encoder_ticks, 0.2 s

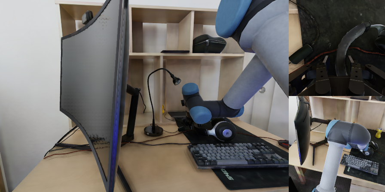R joints -186 -46 96 -168 -109 2, 748 -29 51, 41 -37 -83, -28 -92 27, 37. Camera 22 393 375, 97 -16 -18, -16 -99 -1
-73,1520,3139,137,811,2065,37

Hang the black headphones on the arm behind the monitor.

-78,1537,3145,117,812,2062,37
